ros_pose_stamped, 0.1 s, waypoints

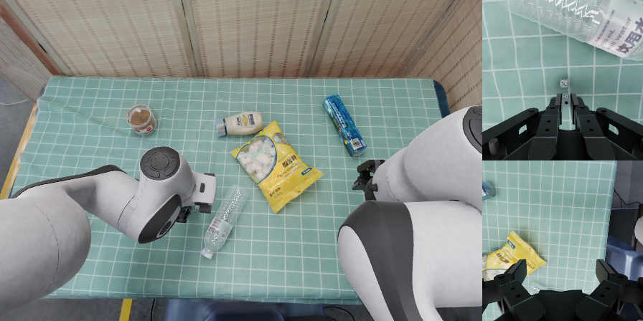R 330 -248 310, 1 0 -100, -100 2 -1, 85. L 422 125 56, 1 2 -100, -99 13 -1, 11. Camera 224 -23 860, 37 0 -93, -5 -100 -2
right_pose: {position: {x: 0.3302, y: -0.2484, z: 0.3097}, orientation: {x: -0.700, y: 0.714, z: -0.005, w: 0.005}}
right_gripper: {position: 0.0850}
left_pose: {position: {x: 0.4218, y: 0.1249, z: 0.0564}, orientation: {x: -0.658, y: 0.753, z: 0.006, w: 0.011}}
left_gripper: {position: 0.0106}

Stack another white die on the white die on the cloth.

left_pose: {position: {x: 0.4238, y: 0.1178, z: 0.0459}, orientation: {x: -0.661, y: 0.751, z: 0.001, w: -0.001}}
left_gripper: {position: 0.0005}
